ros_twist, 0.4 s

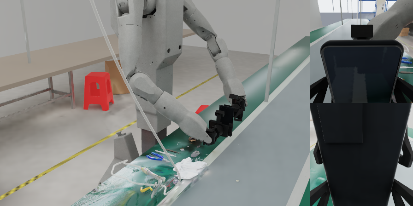R 458 12 127, -4 100 -3, 100 4 0, 82. L 461 22 171, 3 -100 0, -100 -3 0, 89. Base. Camera 1107 -1626 879, -53 78 -34, 83 56 0

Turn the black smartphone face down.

right_twist: {linear: {x: -0.008, y: 0.019, z: -0.004}, angular: {x: -0.13, y: 0.00, z: 0.04}}
right_gripper: {position: 0.065}
left_twist: {linear: {x: 0.002, y: 0.128, z: 0.014}, angular: {x: 0.25, y: -0.02, z: -0.01}}
left_gripper: {position: 0.090}
cmd_vel: {linear: {x: 0.000, y: 0.000}, angular: {z: -0.002}}
